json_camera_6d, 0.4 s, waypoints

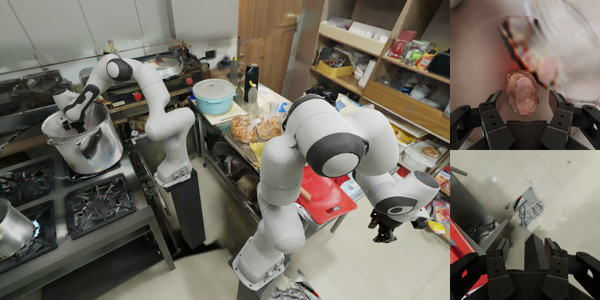R 592 326 857, 0 74 68, -14 67 -73, 48. L -893 -73 1393, -1 73 68, -78 -43 45, 62. Camera 976, 0 -74 -67
{"right": {"position": [0.592, 0.326, 0.857], "rotation": [0.990, 0.094, -0.106, -0.141, 0.670, -0.729], "gripper": 0.048}, "left": {"position": [-0.893, -0.073, 1.393], "rotation": [-0.622, 0.531, -0.575, -0.783, -0.429, 0.451], "gripper": 0.062}}

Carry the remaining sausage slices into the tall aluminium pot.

{"right": {"position": [0.592, 0.326, 0.857], "rotation": [0.990, 0.095, -0.106, -0.143, 0.669, -0.730], "gripper": 0.048}, "left": {"position": [-0.891, -0.188, 1.286], "rotation": [-0.621, 0.529, -0.578, -0.783, -0.415, 0.463], "gripper": 0.062}}
